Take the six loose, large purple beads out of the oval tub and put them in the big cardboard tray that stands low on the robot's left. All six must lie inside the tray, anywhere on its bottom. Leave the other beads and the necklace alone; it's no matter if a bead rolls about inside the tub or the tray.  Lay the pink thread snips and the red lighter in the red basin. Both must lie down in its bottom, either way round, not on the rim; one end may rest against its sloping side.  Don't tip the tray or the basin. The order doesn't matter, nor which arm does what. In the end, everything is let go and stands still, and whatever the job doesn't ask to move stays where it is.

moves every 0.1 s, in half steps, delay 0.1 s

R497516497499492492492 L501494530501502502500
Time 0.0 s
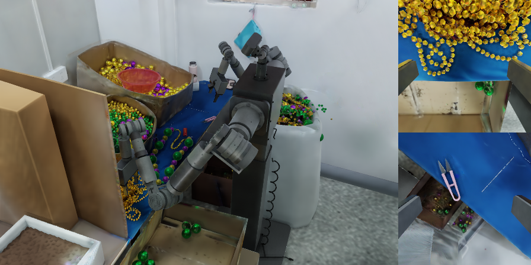C534 R520775747473595512471480594080e577760776 L423788560501600497537502593080e458765521

R493528494497482486492 L504488557501506502500
R493538494494478481485e505490513 L508480589501510502491e472470544
R493546492495474478486e499486513 L508472615502512504491e464456554
R491546495497474477483 L505470619502514506490
R491546493495474476486 L506470621502512506492
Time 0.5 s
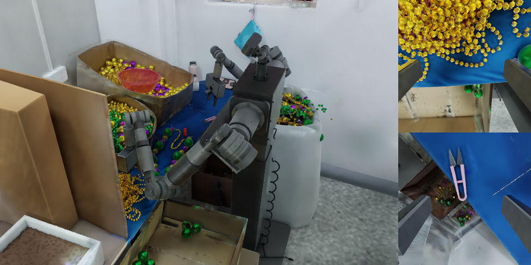C534 R519785746488599504451490587058e577760777 L424784580499600499543502590071e454760530

R491536493494480481489 L509470624502512506491
R491526493497486486492 L510468625502512506492e478444574
R493512494500490494500 L509468624502512504491e480436573
R497502497 L505468619500514506493
R497498499e501490508 L509468624502512506491
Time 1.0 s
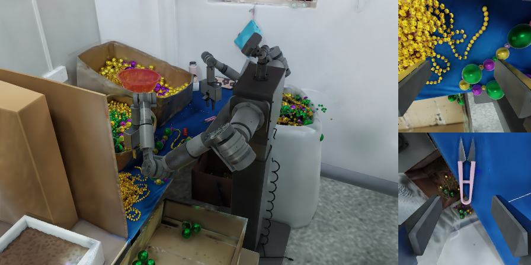C534 R517792745501600500439501579044e574760776 L426777612495600502552501585056e450747551

R499498498e502490510 L511468623502512506492
L508470622502512506491
R497496499 L507472623502512506493e511422580
L495490621502512504494e516422576
L481506613500512506495
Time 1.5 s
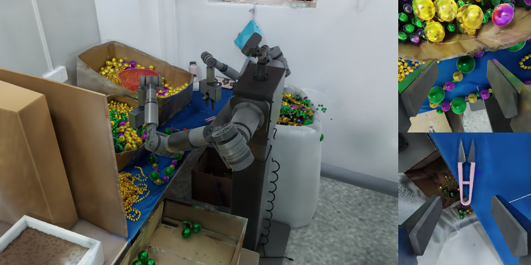C534 R517792745501600500438501579043e574759777 L427770649491599507562500578041e453731574

L484514582500508504500
L485520554
L491512525
L500502504
hold
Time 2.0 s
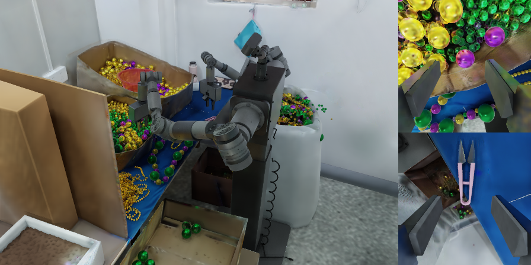C534 R517792745501600500438501579043e573759777 L424773663490599508565500576039e457721585

hold
L497502497
hold
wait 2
R499522498 L502518499501492502500
R499546498 L504538498503482501500
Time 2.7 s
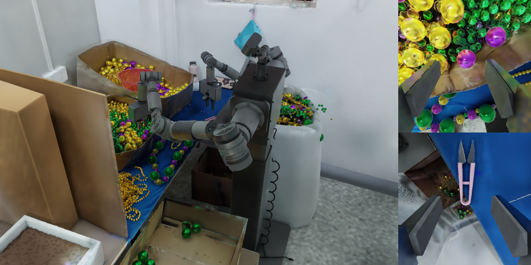C534 R516793745500600500438500579043e575760777 L423773663488599508563502578039e458722585

R504558498 L506548498501480497500
R504564500500502500500 L507552497501480497500
R504556500 L506544498502488499500
R506548500 L503538497
R504538498 L501530497
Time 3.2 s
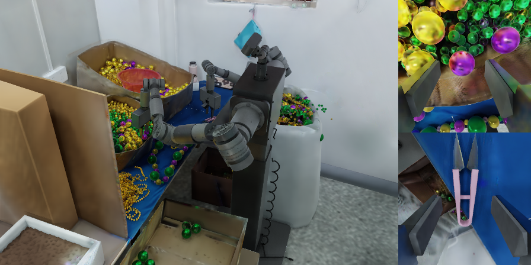C534 R516808745499600500439499579043e581764776 L425784663488599508552500585039e459729585

R504532498 L502526499
R504526500 L500522500
R504522500 L499518498e497500497
R502512499499500498495 L499510498500500500495
R500502500499500498495 L498502496498500501495
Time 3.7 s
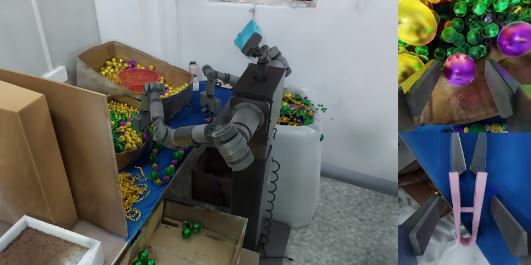C534 R516814745500600500439500579041e583765775 L425789663488599508552500585037e459731584

R500500500500500500489 L499502498500500500489
R500500500500500500489 L500502500500500500489
R500500500500500500489 L502504499499500498489
R500500500500500500489 L502502499499502498489
R501500502500500500489 L502502499500500500489
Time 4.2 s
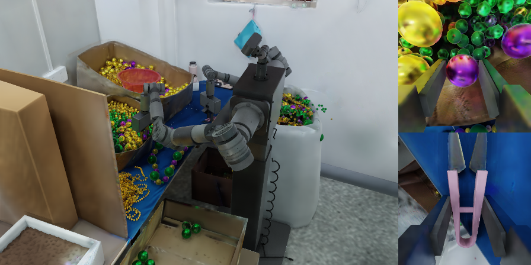C534 R516814745500600500439500579025e584765775 L424789662488599507553500585028e459730583

R500500500500500500489 L502502499500500500495
R500500500500500500495 L500502500500500500495
R500500500500500500495 L500502500500500500495
R500500500500500500495 L502502499500500500505
R500500500500500500505
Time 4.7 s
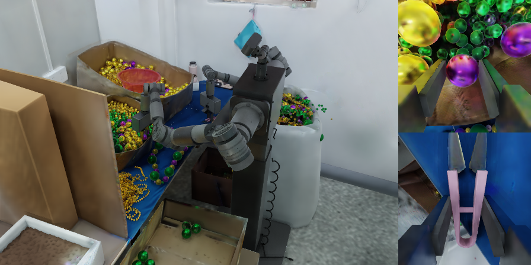C534 R516814745500600500439500579025e583765775 L424789663487599508553500585028e459730583

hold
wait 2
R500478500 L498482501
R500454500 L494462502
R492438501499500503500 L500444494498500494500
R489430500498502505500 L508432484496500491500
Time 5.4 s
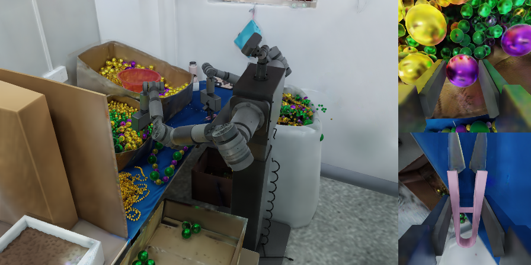C534 R517808745501600500439501579025e581764776 L424785661489599506552500585028e458729583

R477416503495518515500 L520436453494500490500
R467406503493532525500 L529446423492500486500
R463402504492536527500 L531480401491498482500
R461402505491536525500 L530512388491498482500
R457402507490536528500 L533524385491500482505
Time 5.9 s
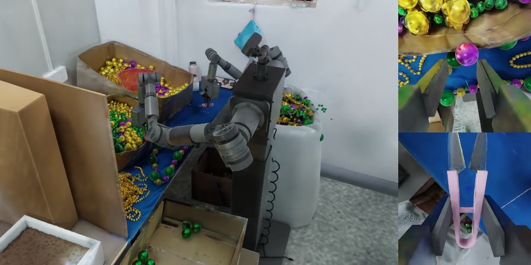C534 R509782745481598495464498593025e576759778 L433773641504600498553500585024e452728575

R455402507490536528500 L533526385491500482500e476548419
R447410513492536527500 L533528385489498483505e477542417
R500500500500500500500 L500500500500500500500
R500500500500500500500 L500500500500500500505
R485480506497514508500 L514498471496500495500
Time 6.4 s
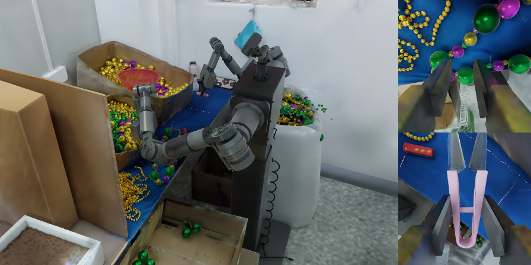C534 R503769747468595496483499599025e571756778 L439775625513599493553499585016e449737562

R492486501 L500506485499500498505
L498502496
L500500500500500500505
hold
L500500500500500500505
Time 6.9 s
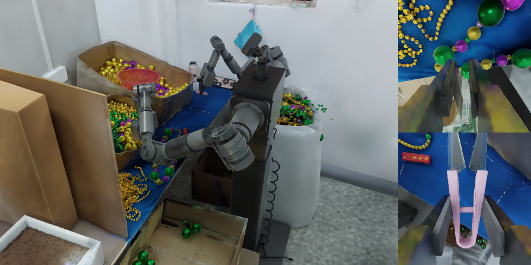C534 R501767748465593496485498599025e571755778 L438776621514599492552500585010e448738561

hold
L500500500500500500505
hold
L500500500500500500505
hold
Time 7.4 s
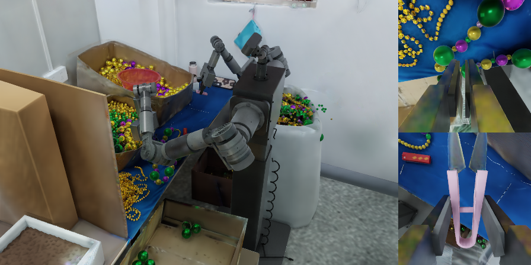C534 R501767748465593496485498599025e571755778 L438776621514599492552500585003e448738561

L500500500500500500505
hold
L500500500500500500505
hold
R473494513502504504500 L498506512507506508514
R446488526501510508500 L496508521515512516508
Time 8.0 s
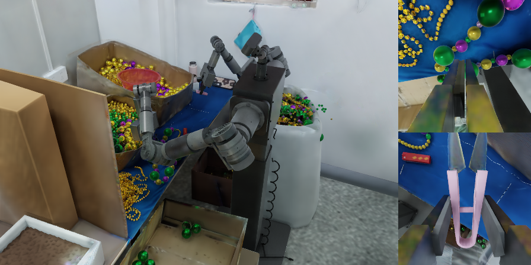C534 R500767748464593497486498599025e570755778 L438777622513599493553499585004e448738561

R417482540502516514500 L499510524518516517500
R397476548503520518500 L499514524518516518500
R391474551503522518500e453500474 L497514525518516518510
R388474550501522519500e448502467 L500512526520518518510
R388476543499520520500 L500512526520518518508
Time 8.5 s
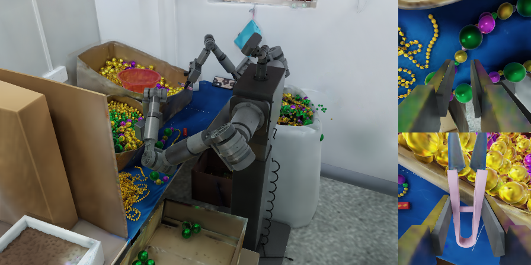C534 R475762761451587507504494600025e562753775 L438779630496599510566495575015e449744556

R391474546501520519500 L499514524518516518505
R390474549501522519500 L499514524518516518507e523548482
R390474547501520519500e441494455 L499514524518516517506e530556483
R390474547502520516500e436494448 L504516526519516516508
R387476540499520518500 L502516525520516518507
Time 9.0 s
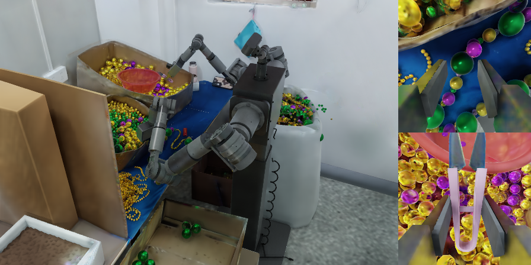C534 R442754777438575522528495596025e548751766 L436781639480592533579495562031e454756549

R387480541501520519500 L500518522518516517508
R389486545501522519500 L501516523518516517506e539556480
R408506533501514513500e449488449 L499514520515514516506e546560486
R427524523500508506500e458494450 L504516520513512512500
R441540513 L504510509507506506500
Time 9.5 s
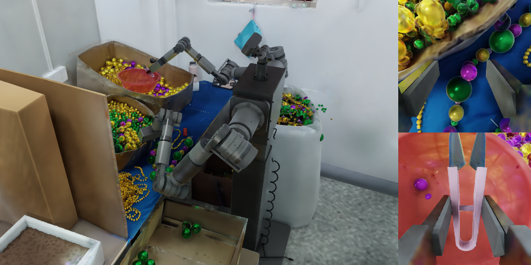C534 R418752789432565534543498590025e536747757 L435784645472582549586499550042e460766543

R453550511 L504506500e525522507
R460554512 Le528522515
R464558512 L505502502
R471552509e483500470
R475548508e483500470
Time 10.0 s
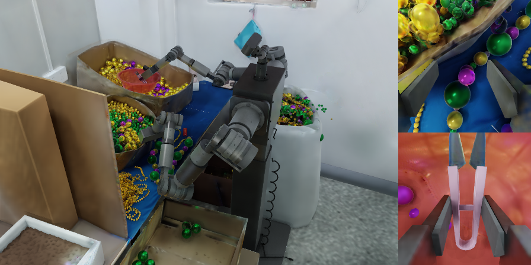C534 R405767794432564535544498590025e531745751 L435785645471581551587500549043e464770543

R483528496498498501519 Le517514510
R497508497500500500519 Le517514510
R500502500500500500506 L503500503
R499500498
hold
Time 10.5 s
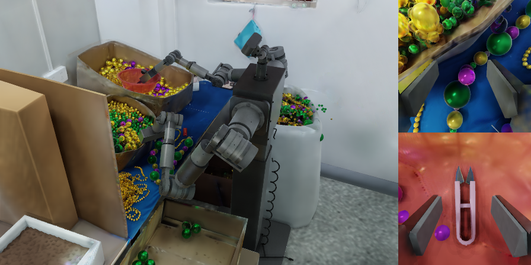C534 R403771793432565534544499590043e530745748 L435785645471581551587500549043e466771544

hold
hold
hold
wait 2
R512474493 L501512502
R523446487 L501522502
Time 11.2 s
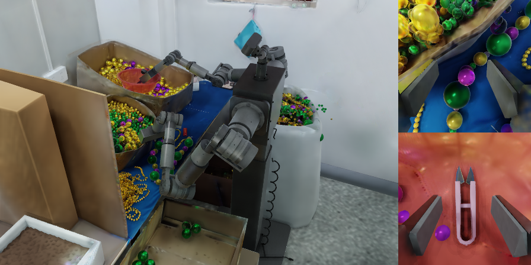C534 R404769792432565533544499590043e530745748 L435785646471581551587500549043e466772544

R530428483 L503532501
R537420480 L504536500500502500500e531528496
R500500500 L500500500500500500500
R500500500500500500500 L500500500500500500500
R515490490 L491486506
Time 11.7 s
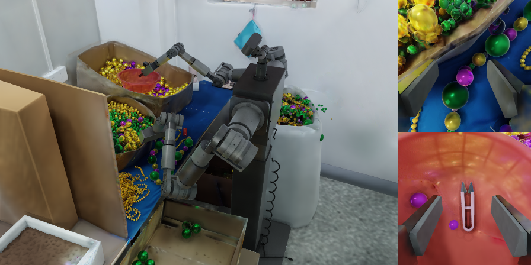C534 R410761789433567533544499590043e531746749 L435784646471580553587500549043e467773544

R502484499 L497488499
R500496500 L498496501
hold
hold
hold
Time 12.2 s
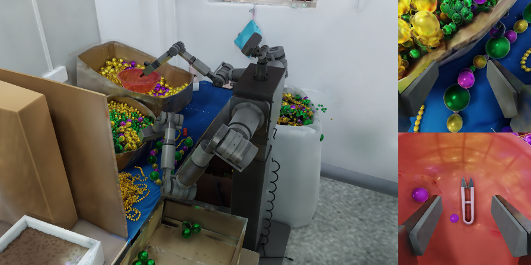C534 R410756789432565534544499590043e531746750 L435784646470579553587500549043e468773545

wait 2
R514478492 L510500494497494508500
R526456485 L520500490493490514500
R554458469502484499500 L531508492492490518500
R581470456504468494500e536538515 L533512491491488521500e562540535
R599494458504462488500e545542521 L533522495486488519500e573542548
R605512451499458487500 L535528505486488514500
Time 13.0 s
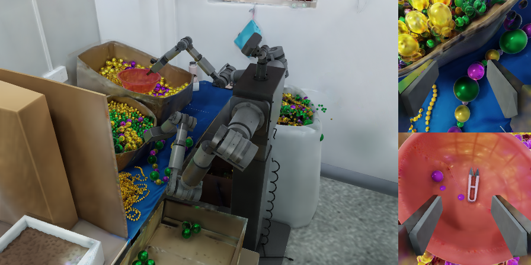C534 R424749780430568523528496596043e536750753 L438784642451576542579519557043e474777549

R609512454501456487500 L518526508485488517500
R609516456503456486500 L508528510484488519500e554516543
R609512454503456486500 L505528511483488518500e563520543
R609510454503456486500 L509532511486486514500
R609512454503456486500 L502528510492492507500
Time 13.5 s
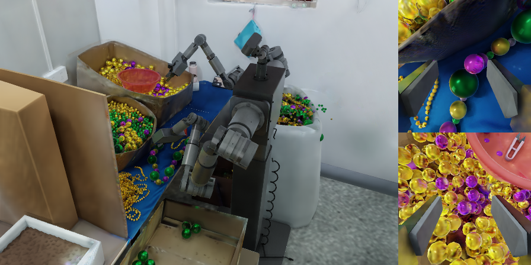C534 R456752763438578490478495597043e549756761 L440792644433571522565542563043e487781559

R608512452503456486500e527510513 L499524507e537516506
R605512451501456487500e522510511 L493520503e541520501
R601514446501456487500 L496526502
R587528437503456486500 L494522500
R571540426504456488500 L492518501
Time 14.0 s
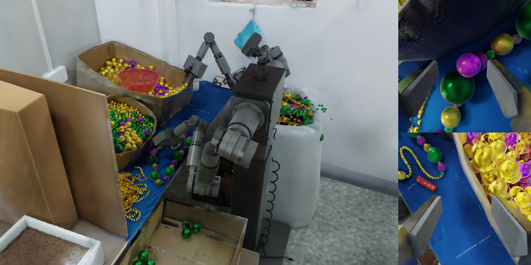C534 R481756749456585470442498582043e554759764 L439797645432571521565543563043e493784561

R540552423513456488500 L496510500e529512503
R513562426520454490500e496504495 Le535512505
R490564427520452492500e485496495 L506506500
R477566434522452491500
R471564434520454490500
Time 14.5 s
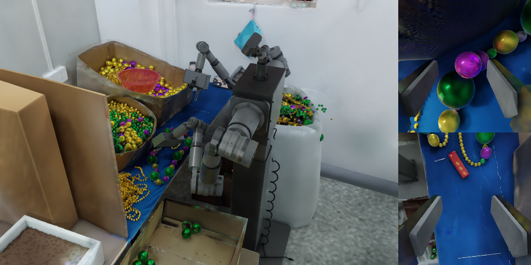C534 R487773728481594470410496544043e552761760 L439799645432571520564543563043e497785561

R468562431520454490500
R468562431520452492500 Le519506505
R468562431520452492500 Le521506504
R474548446516462491500
R480536456512472493500
